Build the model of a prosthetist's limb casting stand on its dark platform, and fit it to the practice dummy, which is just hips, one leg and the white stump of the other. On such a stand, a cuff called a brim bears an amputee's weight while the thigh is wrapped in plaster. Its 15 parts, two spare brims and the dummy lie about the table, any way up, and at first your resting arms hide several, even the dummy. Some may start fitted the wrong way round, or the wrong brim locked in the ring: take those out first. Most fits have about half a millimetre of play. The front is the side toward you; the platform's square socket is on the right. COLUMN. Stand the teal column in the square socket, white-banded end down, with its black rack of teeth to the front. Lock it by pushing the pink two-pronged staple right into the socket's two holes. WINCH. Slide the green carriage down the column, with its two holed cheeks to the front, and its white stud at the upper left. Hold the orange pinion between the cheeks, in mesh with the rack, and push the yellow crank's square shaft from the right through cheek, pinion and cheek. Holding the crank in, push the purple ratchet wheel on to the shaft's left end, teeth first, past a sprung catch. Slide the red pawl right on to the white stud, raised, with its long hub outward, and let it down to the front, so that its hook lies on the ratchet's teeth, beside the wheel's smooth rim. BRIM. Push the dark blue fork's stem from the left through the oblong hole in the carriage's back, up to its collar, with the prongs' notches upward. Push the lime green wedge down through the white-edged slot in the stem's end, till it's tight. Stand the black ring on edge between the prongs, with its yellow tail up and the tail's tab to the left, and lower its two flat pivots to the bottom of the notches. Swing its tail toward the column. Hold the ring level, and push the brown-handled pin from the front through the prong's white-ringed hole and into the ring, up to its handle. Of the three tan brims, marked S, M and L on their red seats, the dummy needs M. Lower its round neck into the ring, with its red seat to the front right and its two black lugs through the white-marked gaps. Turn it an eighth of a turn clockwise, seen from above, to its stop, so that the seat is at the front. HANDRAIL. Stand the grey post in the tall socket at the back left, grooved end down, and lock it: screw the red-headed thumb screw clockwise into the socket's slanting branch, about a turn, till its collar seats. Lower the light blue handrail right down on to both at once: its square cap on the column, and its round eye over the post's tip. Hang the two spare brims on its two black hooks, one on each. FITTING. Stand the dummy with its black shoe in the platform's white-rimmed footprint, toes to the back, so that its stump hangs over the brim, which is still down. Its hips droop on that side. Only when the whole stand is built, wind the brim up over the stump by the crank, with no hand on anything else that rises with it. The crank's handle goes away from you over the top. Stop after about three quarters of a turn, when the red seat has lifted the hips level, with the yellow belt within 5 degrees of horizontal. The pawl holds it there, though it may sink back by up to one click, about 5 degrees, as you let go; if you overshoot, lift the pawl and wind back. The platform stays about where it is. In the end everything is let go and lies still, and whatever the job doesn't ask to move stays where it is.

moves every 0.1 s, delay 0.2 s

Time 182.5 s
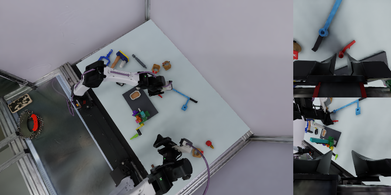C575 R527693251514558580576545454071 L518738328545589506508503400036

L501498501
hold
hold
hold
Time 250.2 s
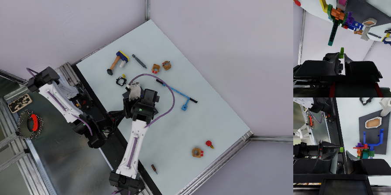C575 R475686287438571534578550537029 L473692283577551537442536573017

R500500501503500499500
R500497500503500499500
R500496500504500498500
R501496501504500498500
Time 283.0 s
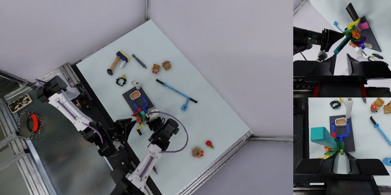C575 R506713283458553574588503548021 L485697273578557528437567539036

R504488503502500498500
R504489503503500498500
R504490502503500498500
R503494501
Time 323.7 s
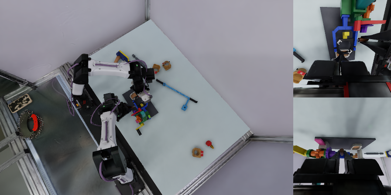C575 R477725295528595513446504584013 L490721316511587451415482450000

R505500504
R505500503
R505500504
R506499504501500500490
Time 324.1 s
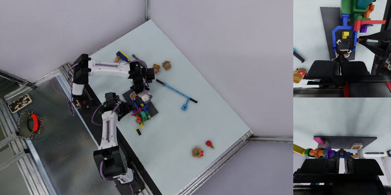C575 R479725296528595513446504584013 L490721316511587451415482450000

R506498504
R505498504
R505498504
R503499502
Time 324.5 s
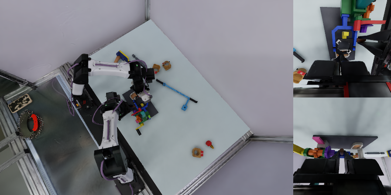C575 R480725297528595513446504584013 L490721316511587451415482450000

R500501500500500501490
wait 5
R500500501500503503490
R499498502501507505490
R501498503501507504490
R502498503501506503490
R503498503501504501490
R504498503502504500490
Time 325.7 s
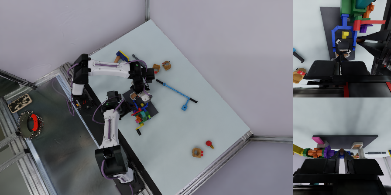C575 R480724297525596512449502586013 L490721316510587451415482450000

R506497505503504499490
R508496506503504498490
R509496506503504498490
R510496506504504497490
R510496506504504497490
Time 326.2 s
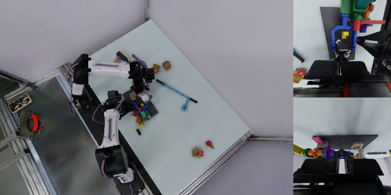C575 R480724297524596512449502586013 L490721316510587451415482450000

R510496506504504497490
R507497505503504498490
R504498504503504499490
R502498502502503500490
R502499502502503500490
R502499502502503500490
R502498502502503500490
R502499502502503500490
R502499502502503500490
R502499502502503500490
R502499502502502499490
R502499502
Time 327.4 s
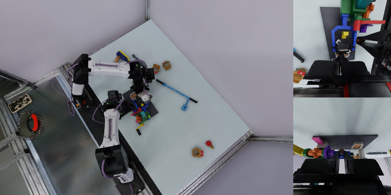C575 R480724298524596512450502586013 L490721316510587451415482450000

R502499502
R502499502
R502499501
R502499501
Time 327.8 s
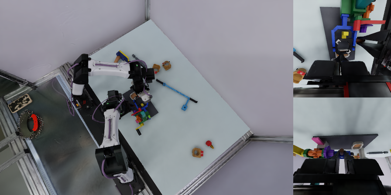C575 R480724298524596512451501587013 L490721316510587451415482450000

R502499501
R502499501
R502499501
R502499501
R502499501
R502499501
R502499501
R502499501
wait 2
R501500500
R500500500500500500490
R500500500500500500514
R500500500500500500512
R500500500500500500511
R494503495497499503500
R493503494497499503500
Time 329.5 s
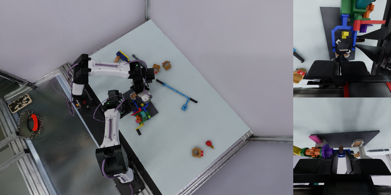C575 R482724299527595515452500588024 L490721316510587451415482450000

R494503495497499503500
R494503495497499503500
R494503495497499503500
R494503495497499503500
R494503495497499502500
R495503495498499502500
R496502496
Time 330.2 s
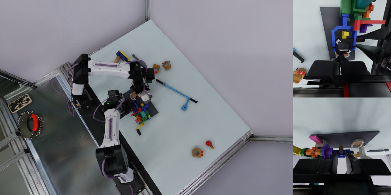C575 R482724299526595514452500588024 L490721316510587451415482450000

R496502497
R497501497
R498501498
hold
hold
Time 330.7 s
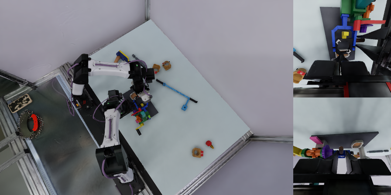C575 R481724299525596514452500588024 L490721316510587451415482450000

hold
hold
hold
hold
hold
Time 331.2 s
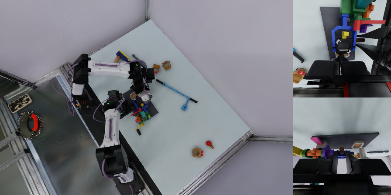C575 R481725298525596513452500588024 L490721316510587451415482450000

R497501496
R493503493
R494490490498500500500 L495489500500498502500
R496472492497501500500 L491478499500497505500
R493453490498503503500 L488457508502486506500
R488439487500504505500 L489438516504475505500
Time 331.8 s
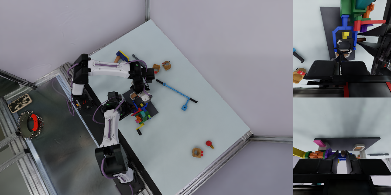C575 R480726296525596510451504587024 L490721316510587451415482450000

R487433470501511513500 L492436527507462502500
R487432454502518520500 L495439536509453500500
R493436440501526526500 L502453541510449499520
R498439434501531530500 L511466541511447499520
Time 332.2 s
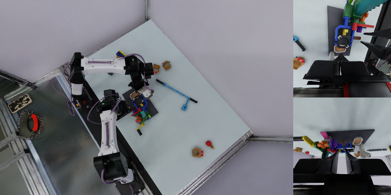C575 R477712292520598509454501589024 L489708319517589457428481434000

R505447433500536531500 L523480538511447497537
R508454433499539531500 L532487536511447496521
R505463437499539530500 L540492536512447493540
R502470440498540530500 L547496536512447491528
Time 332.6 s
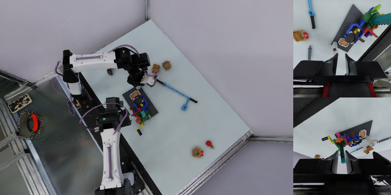C575 R479693274498599511480489597024 L490699329530593478465489407031

R501476447498540529500 L549508535511447492528
R500478454499541529500 L548516533510447492510
R500480464501541528500 L545518533510447491506
R500481472502541527500 L542517534510447488500
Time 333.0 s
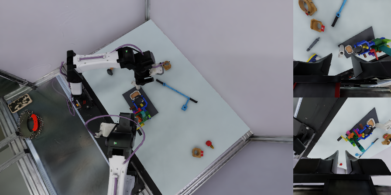C575 R483682257479596519522486597024 L500699337539592504511500401071

R501484479503541526500 L536515538510447486500
R502486484504541525500 L532515542510447485500
R504489489504541525500 L527515546510448484500
R506489493505541524500 L523515548510449483500
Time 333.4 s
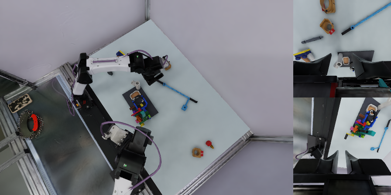C575 R487677247470590533561492578024 L509707344535589528553506416074

R513491500506542523500 L517518550509455484500
R519492507508542522500 L513518553509460485500
R528494514511542519500 L512518550508471489500
R535496520513542517500 L512520545507480492500
